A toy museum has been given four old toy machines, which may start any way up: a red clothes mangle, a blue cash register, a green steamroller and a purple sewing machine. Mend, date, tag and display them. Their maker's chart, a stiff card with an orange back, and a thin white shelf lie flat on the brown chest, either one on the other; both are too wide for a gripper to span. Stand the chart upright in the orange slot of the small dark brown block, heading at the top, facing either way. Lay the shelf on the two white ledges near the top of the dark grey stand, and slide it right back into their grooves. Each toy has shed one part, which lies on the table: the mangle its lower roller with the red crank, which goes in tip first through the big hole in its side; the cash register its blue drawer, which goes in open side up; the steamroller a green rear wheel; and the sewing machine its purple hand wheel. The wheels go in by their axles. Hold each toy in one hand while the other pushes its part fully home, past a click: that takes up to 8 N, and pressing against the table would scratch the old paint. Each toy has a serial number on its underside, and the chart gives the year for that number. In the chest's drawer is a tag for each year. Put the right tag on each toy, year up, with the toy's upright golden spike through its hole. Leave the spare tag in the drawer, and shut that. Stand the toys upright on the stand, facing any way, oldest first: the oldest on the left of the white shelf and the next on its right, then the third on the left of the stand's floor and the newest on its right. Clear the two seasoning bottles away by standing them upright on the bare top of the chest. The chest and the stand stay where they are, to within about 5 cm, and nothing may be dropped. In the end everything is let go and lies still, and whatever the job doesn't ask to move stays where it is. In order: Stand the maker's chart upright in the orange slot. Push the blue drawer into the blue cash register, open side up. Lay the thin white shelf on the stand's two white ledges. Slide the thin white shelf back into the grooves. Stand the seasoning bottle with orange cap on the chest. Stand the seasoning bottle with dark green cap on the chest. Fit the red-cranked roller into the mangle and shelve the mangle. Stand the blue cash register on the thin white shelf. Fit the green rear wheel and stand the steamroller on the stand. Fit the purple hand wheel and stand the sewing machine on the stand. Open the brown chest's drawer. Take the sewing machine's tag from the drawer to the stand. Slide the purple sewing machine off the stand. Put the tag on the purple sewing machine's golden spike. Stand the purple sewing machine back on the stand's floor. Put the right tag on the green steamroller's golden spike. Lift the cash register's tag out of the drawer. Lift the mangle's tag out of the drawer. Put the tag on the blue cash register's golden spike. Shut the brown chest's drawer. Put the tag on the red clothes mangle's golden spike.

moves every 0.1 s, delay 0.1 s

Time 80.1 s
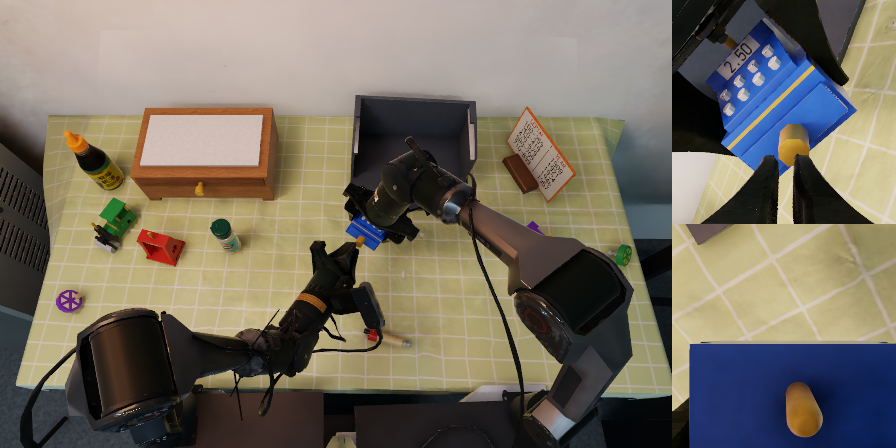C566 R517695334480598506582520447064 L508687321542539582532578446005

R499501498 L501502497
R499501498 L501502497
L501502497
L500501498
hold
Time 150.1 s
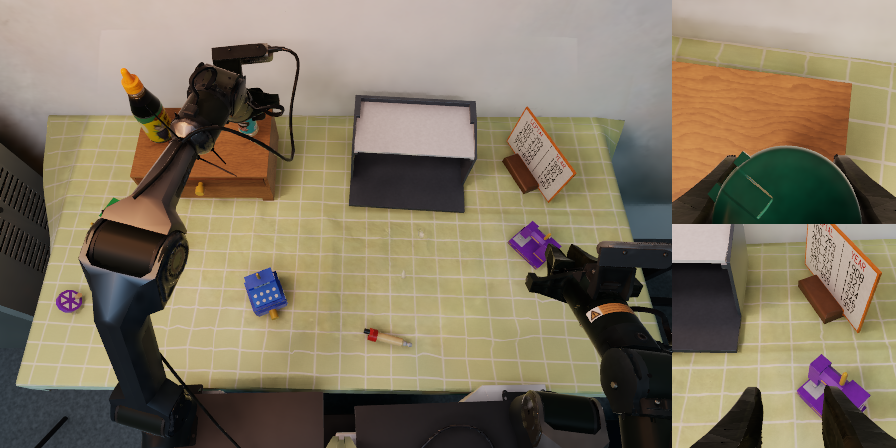C566 R584658310504558582600501495026 L458674385495587549599500511037

L501516499496500500490
L500516499496500500490
L500515500
L500514499
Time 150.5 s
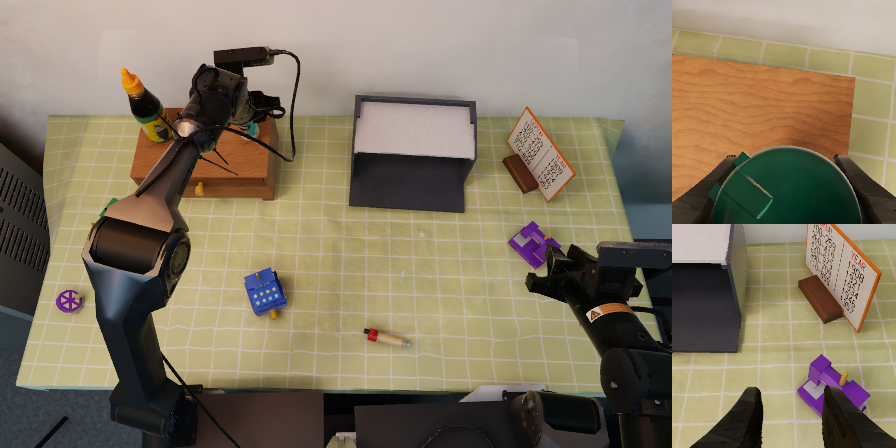C566 R584658310504558582600501495026 L458676385495588547599500511037

L500513499
L500511500
L500510500
L500510500498500500522
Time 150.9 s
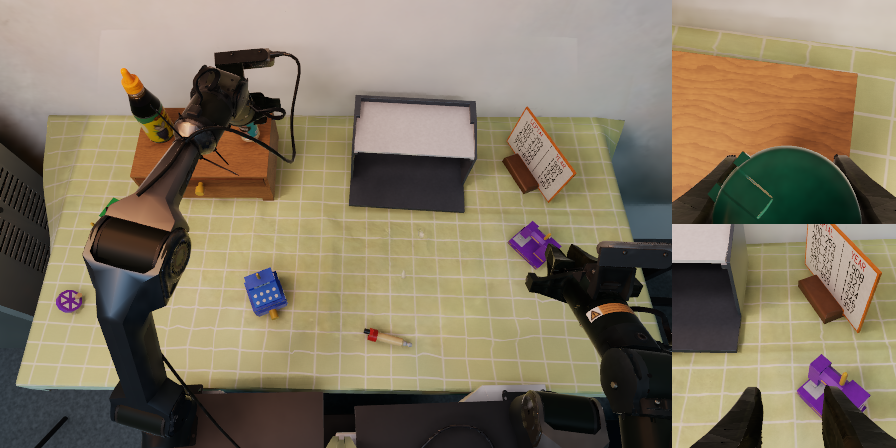C566 R584658310504558582600501495026 L458677385495588546599500511037

L500510500498500500522
L500508500499500500518
L500507500
L500505499
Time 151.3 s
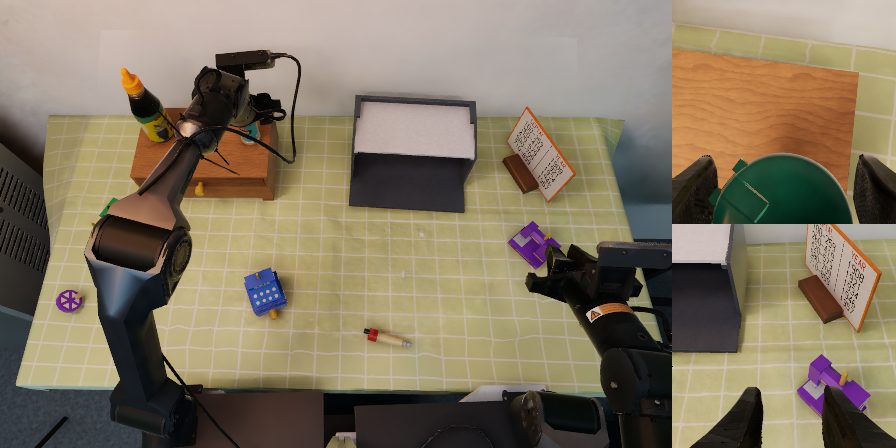C566 R584658310504558582600501495026 L459679385495589546599500511057

L500503499
hold
hold
hold
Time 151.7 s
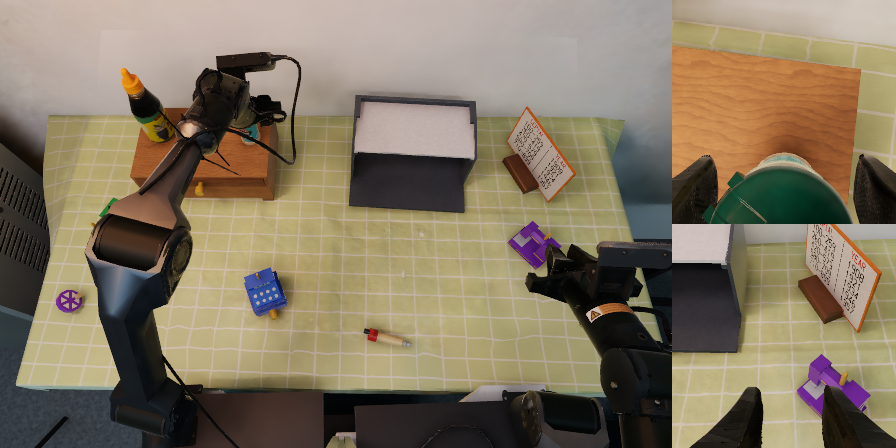C566 R584658310504558582600501495026 L458680385495589545599500511057

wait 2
L501489494
L501479489
L498473479499496499500
L495469472498492499500
L490479466497486498490
L486489464496482498490
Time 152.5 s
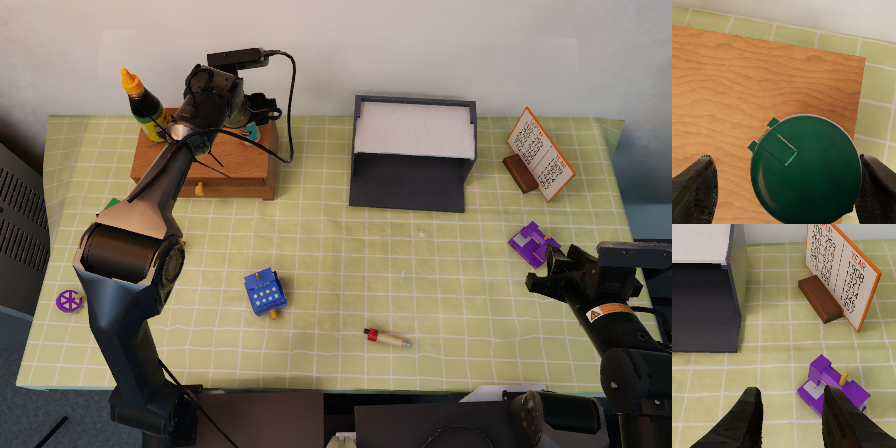C566 R584658310504558582600501495026 L457673379493590544598498518055

L482499463496479498495
L480502463497478499500
L479503464498477499500
L478503464499477499500
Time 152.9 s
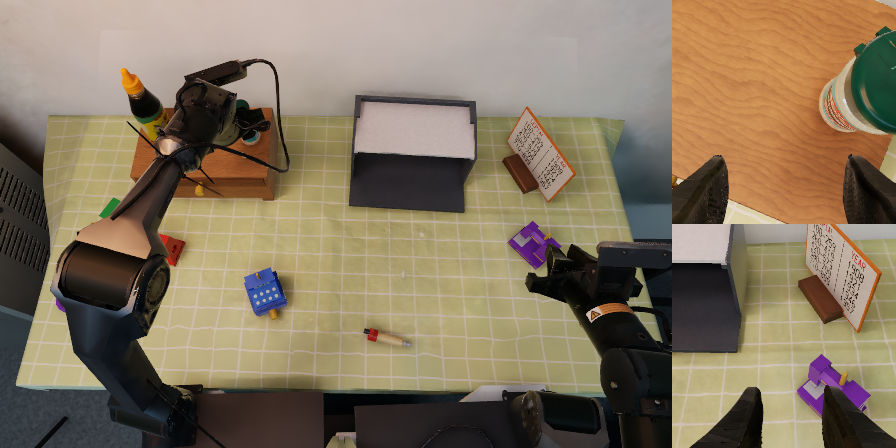C566 R584658310504558582600501495026 L451674368486592537591497541048

L477504465499477499500
L475504465499477500500
L472505467499478500500
L469506468498478500500
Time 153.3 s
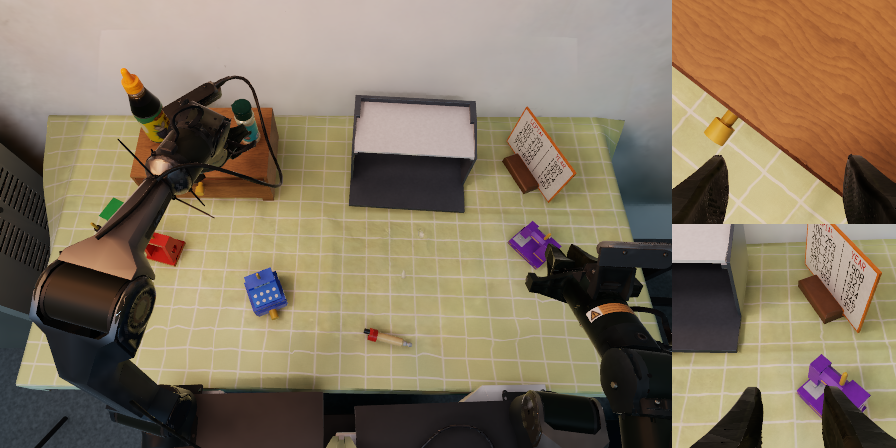C566 R584658310504558582600501495026 L444677357479593531578496562048

L467506469498479500500
L467506468498479500500
L468507468498479500500
L469507467498479500500
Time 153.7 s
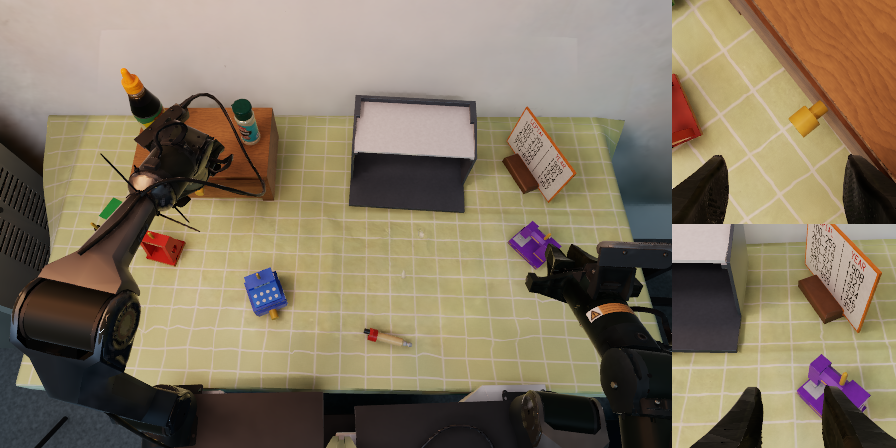C566 R584658310504558582600501495026 L435680348474594524561497579048

L470508467498479500500
L473507468498481500500
L480504476499486500500
L483504480499489501500
